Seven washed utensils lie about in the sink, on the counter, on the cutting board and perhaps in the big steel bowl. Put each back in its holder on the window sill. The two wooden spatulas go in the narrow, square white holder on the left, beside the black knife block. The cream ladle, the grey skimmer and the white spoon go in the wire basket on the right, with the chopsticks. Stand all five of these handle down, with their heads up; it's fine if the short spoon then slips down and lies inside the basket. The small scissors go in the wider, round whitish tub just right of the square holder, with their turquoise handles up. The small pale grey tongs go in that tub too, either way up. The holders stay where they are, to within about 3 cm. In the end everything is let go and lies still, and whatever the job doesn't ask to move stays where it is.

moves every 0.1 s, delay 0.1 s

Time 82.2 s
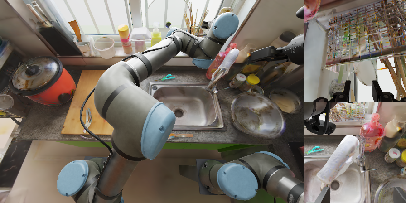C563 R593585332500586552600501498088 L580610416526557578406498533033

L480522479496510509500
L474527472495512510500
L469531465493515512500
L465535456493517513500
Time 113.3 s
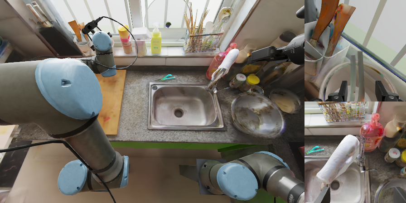C563 R593585332500586552600501498088 L417633425463556575578474557043

L500497500
L500497500
L500497500
L500498500
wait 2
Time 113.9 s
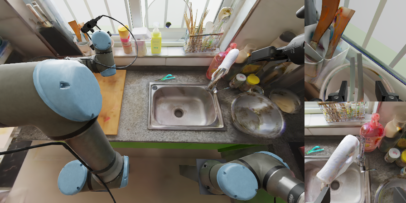C563 R593585332500586552600501498088 L417632425463555575578474557043

hold
L509498498499500498500
L532496490498501493500
L562494477497503486500
L588494461495504480500
L599494446492503477500
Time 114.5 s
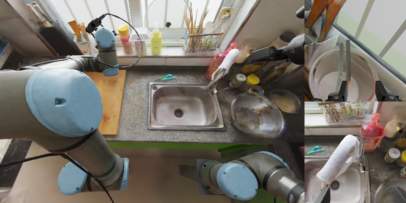C563 R593585332500586552600501498088 L432630420471561574576467557043

L599495436490501477500
L587496432489500480500
L569499439490500484500
L543500457493500490500
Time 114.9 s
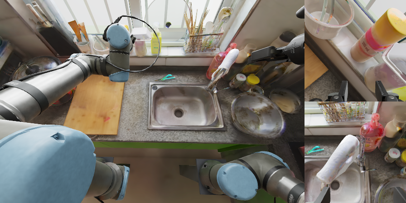C563 R593585332500586552600501498088 L465628397491575566566455560043

L519501480497500496500
L504501495
hold
hold
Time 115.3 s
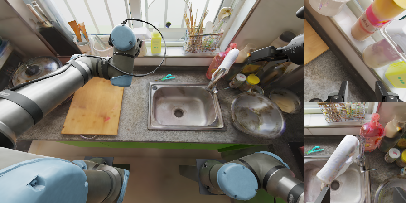C563 R593585332500586552600501498088 L473628390496578563563453562043

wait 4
L501502501499499499500
L505505503498498497500
L511508507496495495500
L517512511494492493500
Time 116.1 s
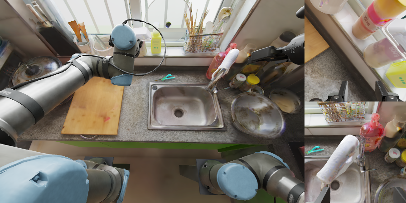C563 R593585332500586552600501498088 L474629390496579561561453564043

L522515513492489492500
L526519514490487491500
L530523514489485490500
L534527514488483489500
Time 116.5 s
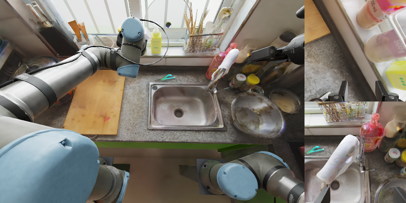C563 R593585332500586552600501498088 L482635395497586552546455577043

L536530513487481490500
L539532511486479491500
L540534509485478493500
L540536505485477494500
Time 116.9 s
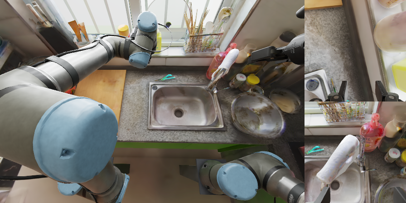C563 R593585332500586552600501498088 L495646399497593535520466592043

L539536502486476495500
L538536499486476497500
L537534497487477499500
L535533495488478500500
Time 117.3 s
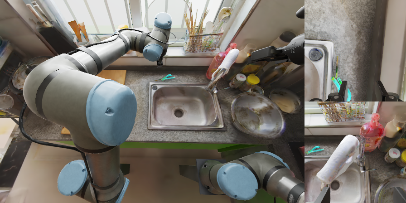C563 R593585332500586552600501498088 L509660399494599516490483598043

L532531493489479501500
L528528492490481502500
L524524492492484503500
L519519492494487503500
